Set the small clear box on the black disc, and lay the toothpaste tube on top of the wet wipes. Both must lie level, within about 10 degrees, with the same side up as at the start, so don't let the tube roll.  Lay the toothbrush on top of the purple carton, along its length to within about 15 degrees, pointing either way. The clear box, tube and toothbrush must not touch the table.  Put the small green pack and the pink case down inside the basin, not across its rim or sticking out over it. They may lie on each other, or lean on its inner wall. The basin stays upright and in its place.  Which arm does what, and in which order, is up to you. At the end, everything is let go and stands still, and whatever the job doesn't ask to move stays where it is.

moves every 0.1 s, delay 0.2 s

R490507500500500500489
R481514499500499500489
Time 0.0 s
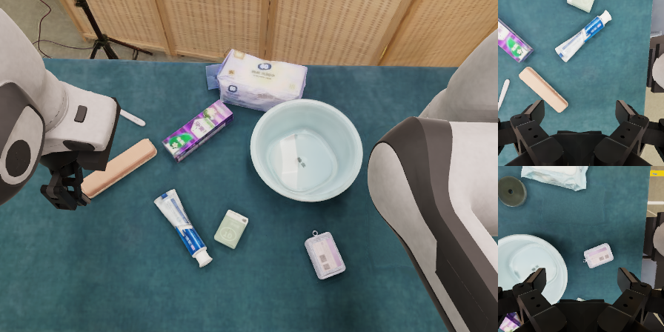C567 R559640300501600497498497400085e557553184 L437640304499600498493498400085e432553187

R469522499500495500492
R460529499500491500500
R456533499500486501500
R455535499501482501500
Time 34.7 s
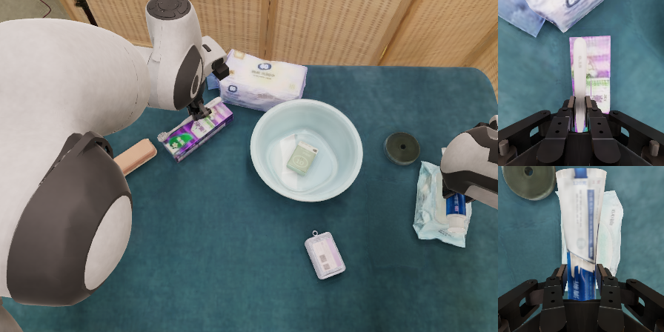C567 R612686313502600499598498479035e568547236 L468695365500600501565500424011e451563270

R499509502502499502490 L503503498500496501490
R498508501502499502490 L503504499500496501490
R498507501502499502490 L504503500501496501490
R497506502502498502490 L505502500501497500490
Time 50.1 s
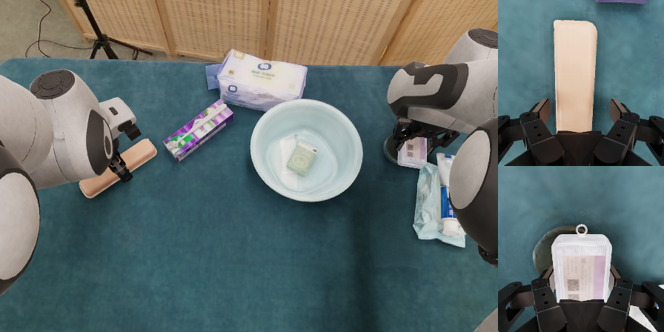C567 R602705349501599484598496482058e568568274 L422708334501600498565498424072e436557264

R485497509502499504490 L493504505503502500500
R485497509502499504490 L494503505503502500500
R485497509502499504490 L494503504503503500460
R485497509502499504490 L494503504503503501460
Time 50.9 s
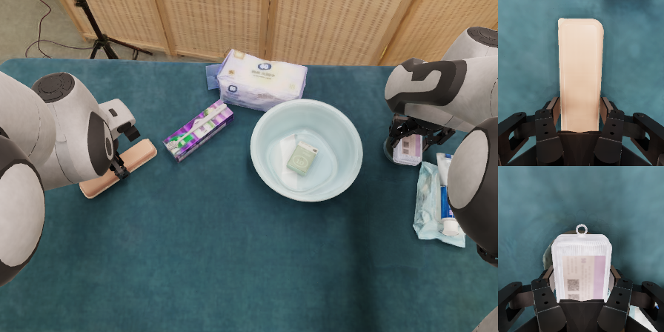C567 R599705351498599486598499483058e568568274 L421710336500600500564500423048e436558266

R501497499 L499500499500501500460
R501497499 L499500499500500500460
R500497499
R500497499
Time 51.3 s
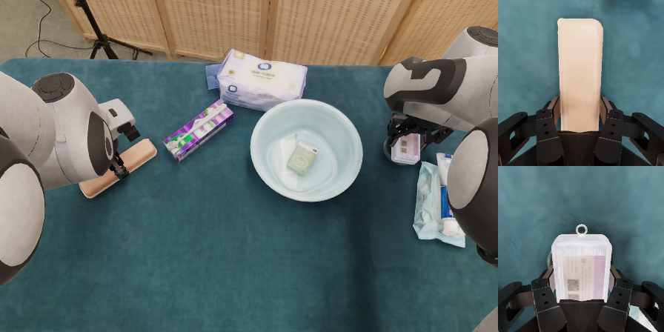C567 R598705352497599486599500484058e568568275 L421710336500600500564500423047e436558266

R499497499
R499497498
R499498498
R499498498
R499498498
R499498498
R500498498
R500498499
hold
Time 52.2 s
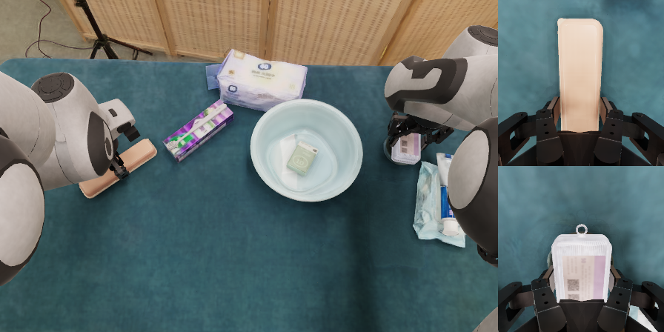C567 R598705352497599486599500484058e568568274 L421710336500600500564500423047e436558266

hold
L502500499
L502500499
L502500499
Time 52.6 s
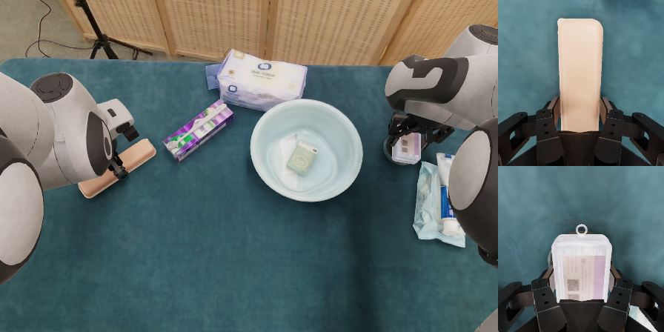C567 R598704352497599486599501484058e568568274 L420710336500600500564500423047e436558266

R500500499500501499519 L502485499
R500500499500500499519 L502470499
R500500499500500499519 L502467499
R500499499500500499513 L502455497
L504447496
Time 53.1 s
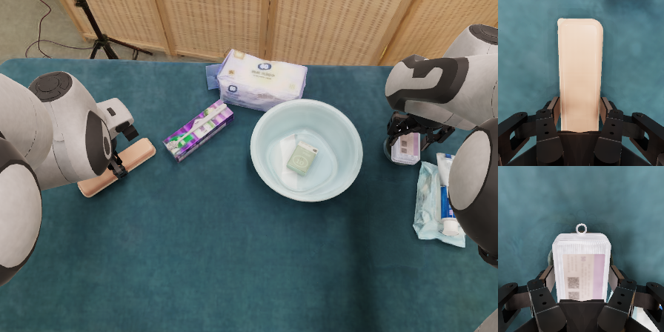C567 R598704352497599486599501484069e568568274 L420708336500600500563500423047e436557265

L504448494
R500484499 L512445494
R500468499 L519444493
R500455498500501499508 L526449493
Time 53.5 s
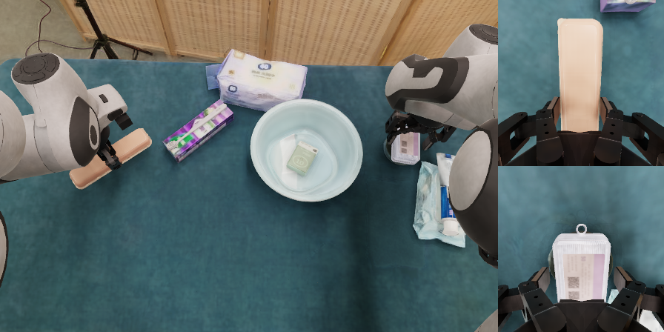C567 R598704352497599486599501484077e568567273 L420697338500600501562501422047e434553256

R500447498500501499508 L530455493
R501453497500501499506 L526465493
R502455496 L528471493
R502457496 L530475494
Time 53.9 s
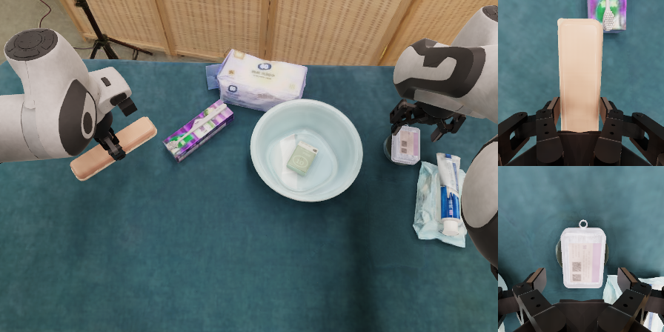C567 R598692352497599486599501484085e568563268 L427684338501600501562500422047e433549246

R503463496 L528478494
R503476497 L533477496
R504488499 L537476497
R504498499 L541475499499498502490
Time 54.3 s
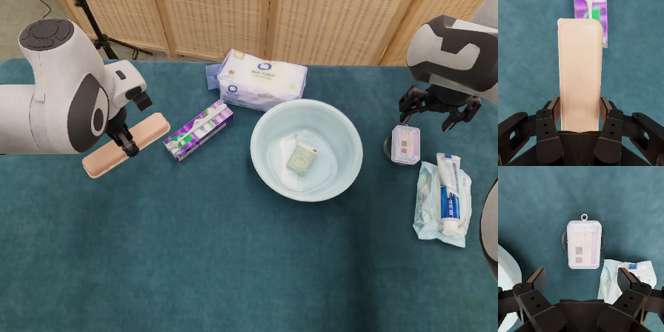C567 R597679352497599487599501484085e567558262 L435680338502600501562500422047e433547242

R504503499 L544475501499498502490
R504503499 L545477501499498502490
R504503500 L545478502499498502490
R503503501 L545480502498497503490
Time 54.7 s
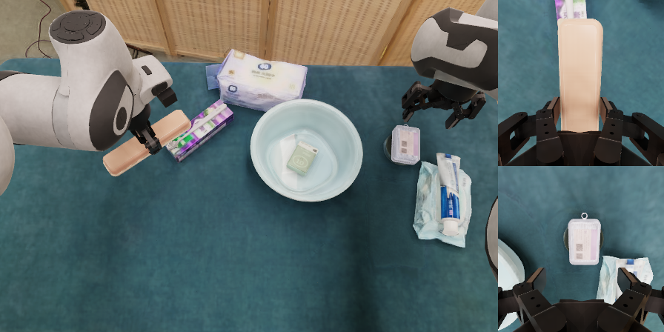C567 R597677351497599487599501484085e567557260 L448676338502600501562500422047e434547240

R502503501 L545482502498497503490
R501502502 L545484503498497503490
R500502502 L545487504499497503490
R500501503 L546490506498497503490
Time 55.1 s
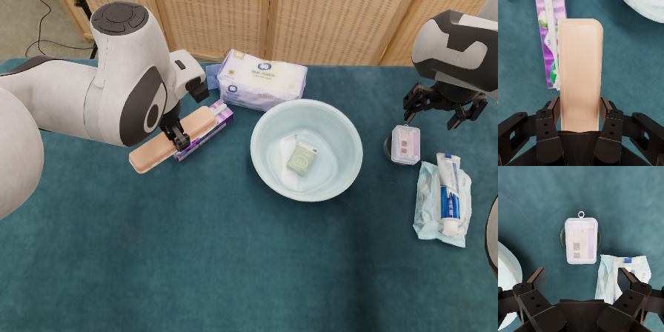C567 R598677351497599486599500483085e567557260 L463672338502600501562500421047e437547240

R500500503 L546492506498497503490
R501499503 L547494507498497503490
R501499503 L547495508498497502490
R501499502 L548496508498496502490
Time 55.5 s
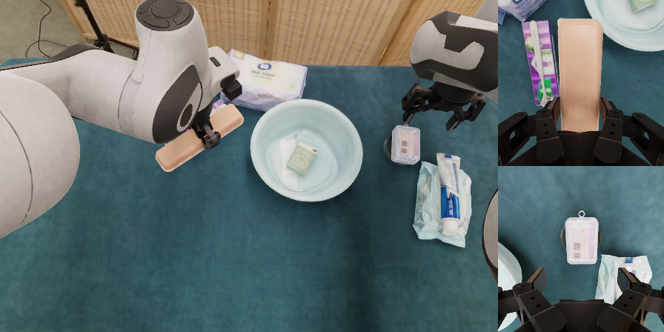C567 R598678351498599486599500483085e566557261 L477670338502600502561500421047e440548241

L548496507498496502490
L549497507498496502490
L549498507498496502490
L549499507498496502490
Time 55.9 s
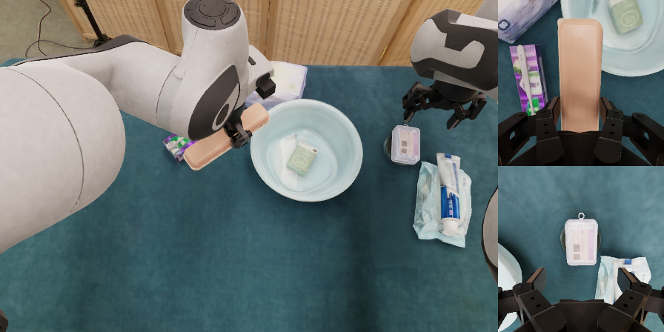C567 R598677351498599486599500483085e566557261 L491670339502600502561500421047e444549245

L549501508498497503490
L549502508498497503490
L549503508498497503490
L548505509499496503490
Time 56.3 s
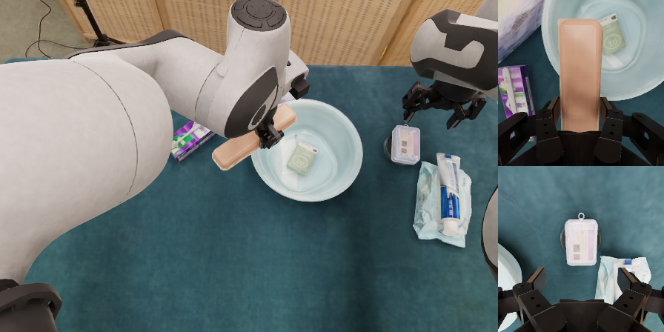C567 R598678351498599486599500483085e566557261 L506671340502600501561500421047e450552250

L548507509499496503490
L546510509499497503490
L544513509499497504490
L536513509499497504490
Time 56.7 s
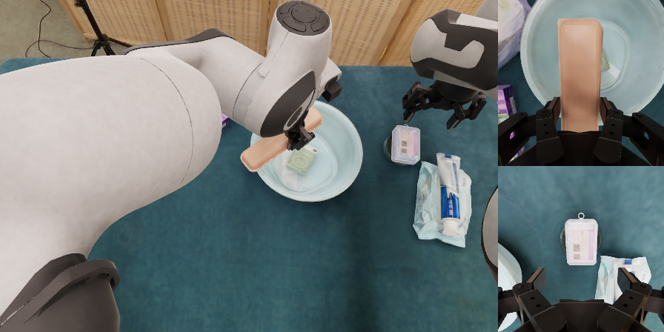C567 R598678351498599486599500483085e566557261 L520674340503600501562499421047e456556255

L528513510500497504490
L519510509500497504490
L513507509501497504490
L509505508501497504490
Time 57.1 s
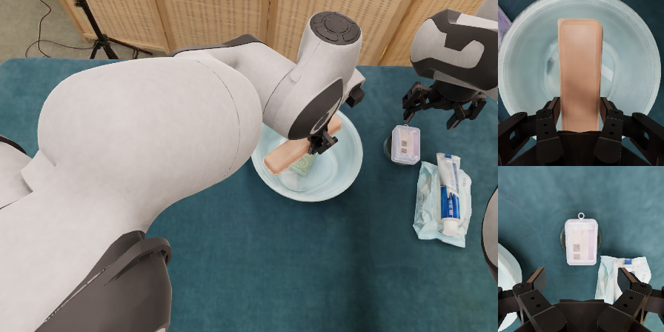C567 R598678351498599486599500483085e566557261 L531680341503600499562497421047e462561260

L507504507501497504490
L505504507502497503490
L504505507502497503490
L503507507502498503490
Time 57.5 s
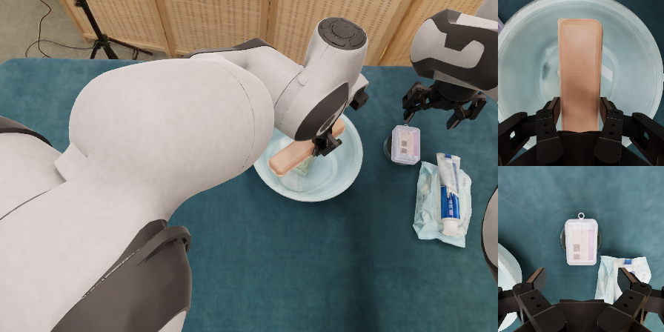C567 R598678351498599486599500483085e566557261 L533684341503600498562497422047e465563263

L503510507502498503490
L503517507503498503490
L503521507503498503490
L503520507503498503490
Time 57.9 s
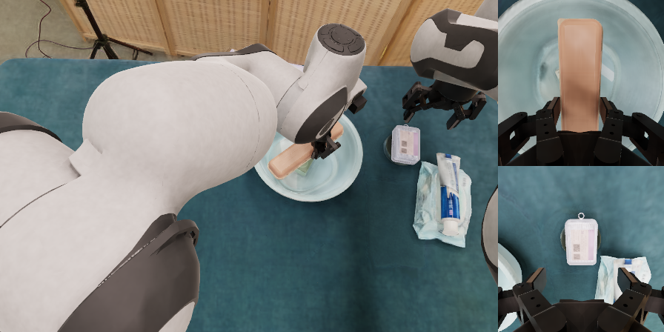C567 R598678351498599486599500483085e566557261 L533688341502600498562497422047e466565264

L503518506503497502490
L503514507503497502490
L503510507503498502490
L502508506502498503490
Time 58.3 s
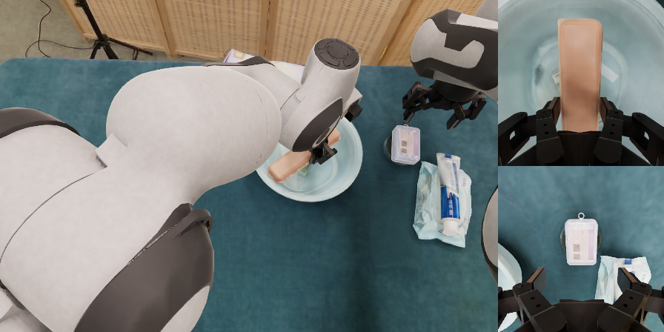C567 R598678351498599486599500483085e566557261 L534695341502600498562497422047e468568267

L502506506502498503490
L502505506502498503490
L503505507503498502490
L503506507503498502490
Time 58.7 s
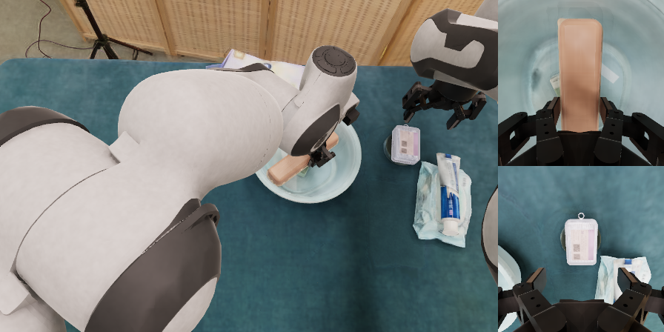C567 R598678351498599486599500483085e566557261 L534699341502600498562497422047e469570268

L503503507503498503490
L502500506502498503490
L502497506503498503490
L502496507503498503490
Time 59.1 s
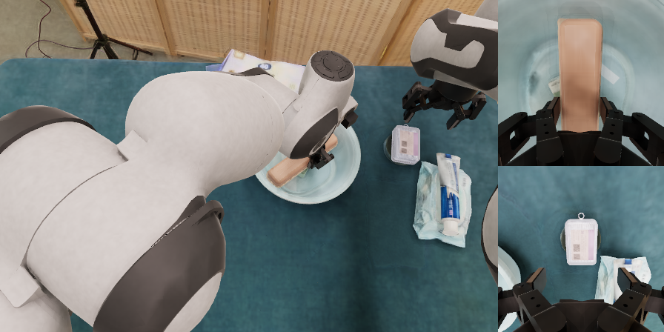C567 R598678351498599486599500483085e566557261 L534702341502600498562497422047e470571269

L502495507503498503490
L502495507503498502490
L502496506502498502490
L501497505
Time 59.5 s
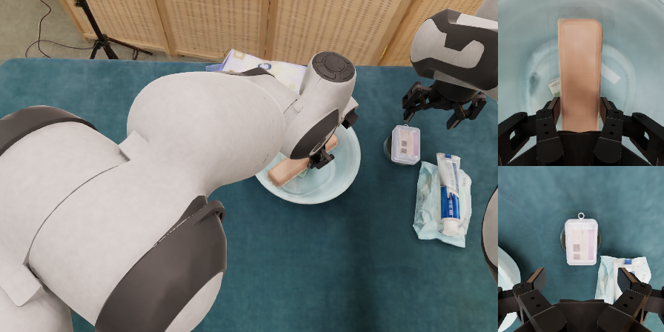C567 R598678351498599486599500483085e566557261 L534702341501600499562498422047e470571269

L500498503
hold
hold
L498501499
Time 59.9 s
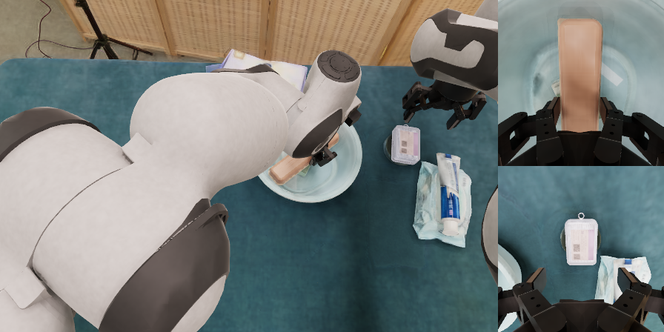C567 R598678351498599486599500483085e566557261 L535701343501600501564500423047e470571269

L498501499
hold
hold
hold
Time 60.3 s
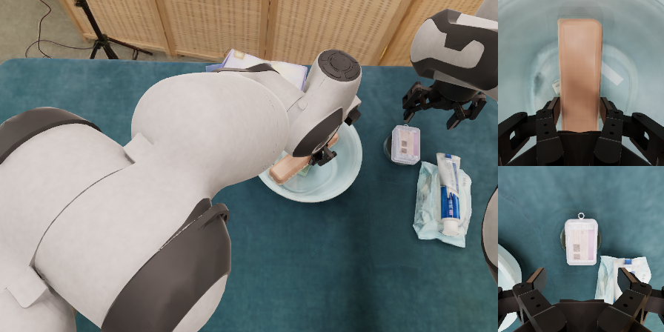C567 R598678351498599486599500483085e566557261 L534701343500600500564500423047e471572269

hold
L500499499500500500522
L500498499500500500522
L500498499500500500522
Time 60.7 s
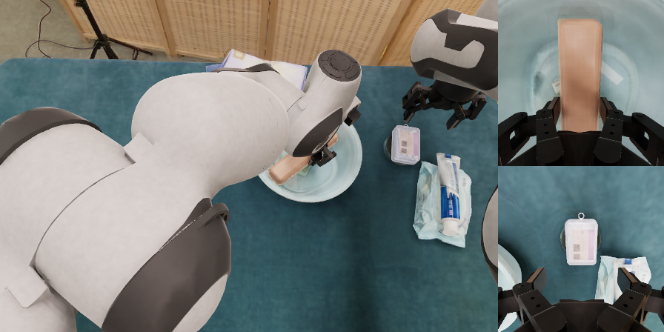C567 R598678351498599486599500483085e566557261 L534701343500600500564500423047e471572269

L500498499500500500516
L500484499500500500506
L500471499
L500456498500500500515
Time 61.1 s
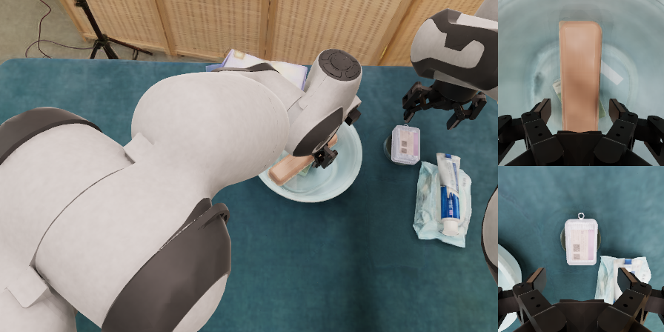C567 R598678351498599486599500483085e566557261 L534701343500600500564500423070e470571269

L499444497500500500515
L498439496500500499512
L497438494
L497456493
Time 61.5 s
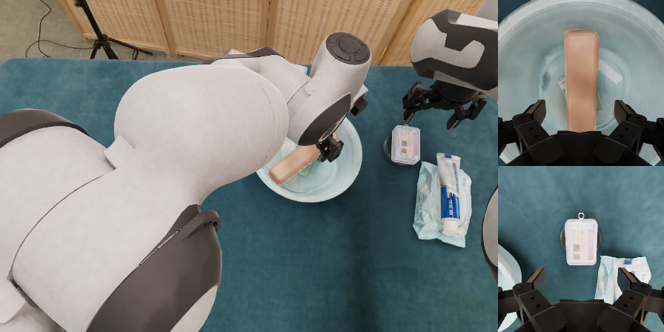C567 R598678351498599486599500483085e566557261 L535690344499600500564501423084e469568266

L497475493
L497491493
L497500493
L498502493
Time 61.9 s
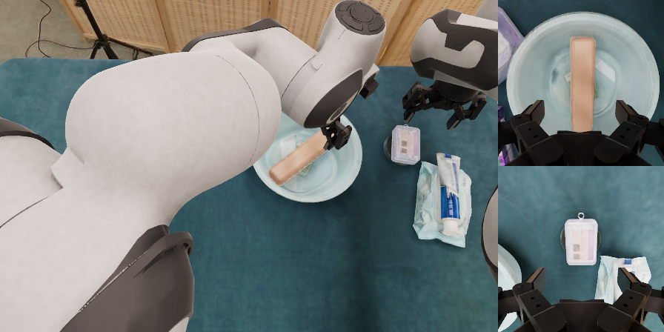C567 R598678351498599486599500483085e566557261 L535677345499600501564501423085e465563262

L498502493
L498501494
L499500495
L500498496
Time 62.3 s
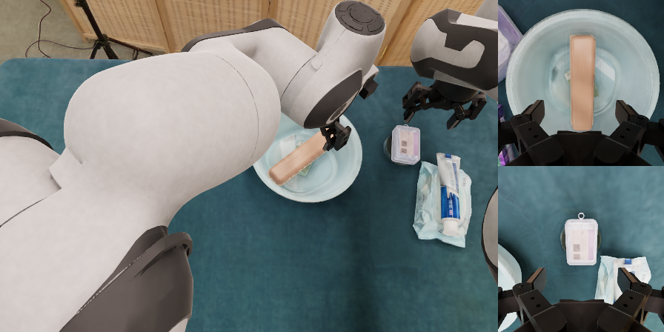C567 R598677351498599486599500483085e566557261 L534677344499600501564501423085e465563262

L501497498
L501497499
L500498500
hold
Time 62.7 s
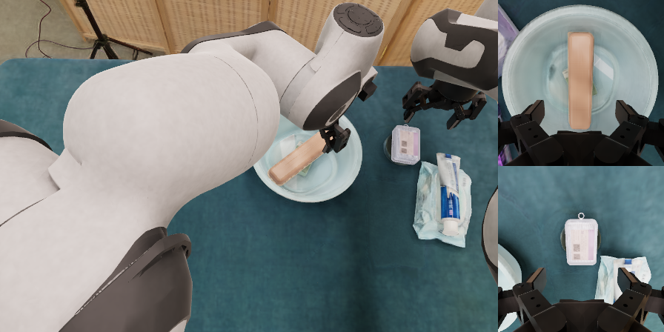C567 R598677351498599486599500483085e566557261 L534677343499600500564500423085e465563261

hold
hold
hold
hold
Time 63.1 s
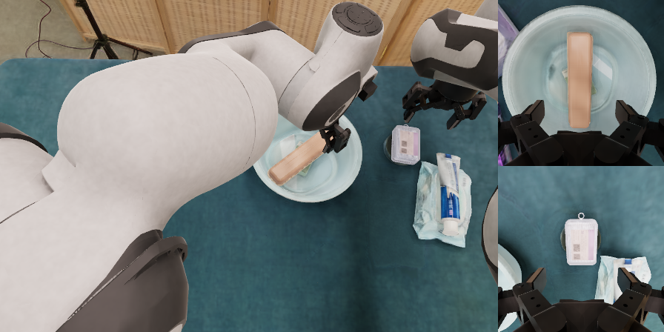C567 R598677351498599486599500483085e566557261 L534677343500600500564500423085e464562261

hold
hold
hold
hold
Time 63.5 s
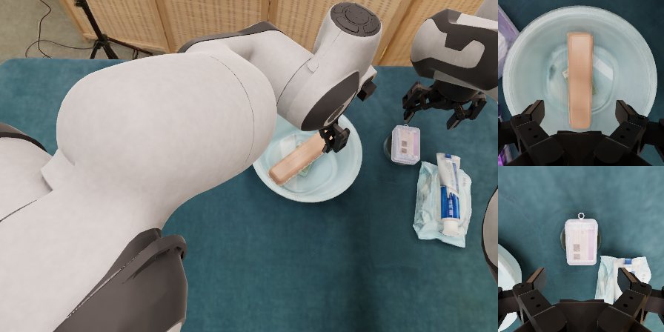C567 R598677351498599486599500483085e566557261 L534677343500600500564500423085e464562261

hold
hold
hold
hold
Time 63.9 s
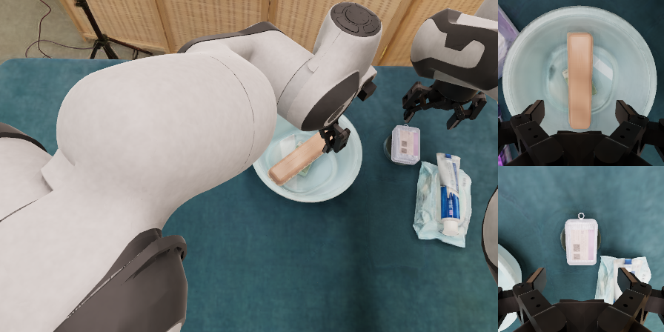C567 R598677351498599486599500483085e566557261 L534677343500600500564500423085e464562261

hold
hold
hold
hold
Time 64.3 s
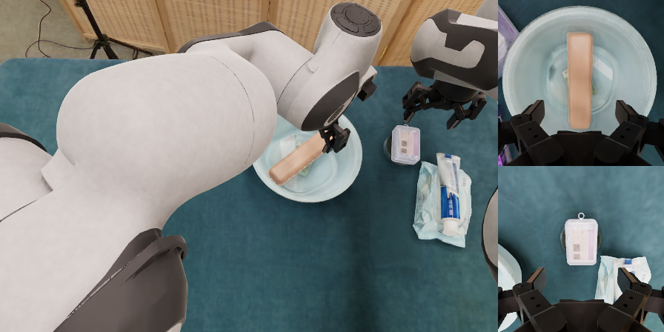C567 R598677351498599486599500483085e566557261 L534677343500600500564500423085e464562261

done
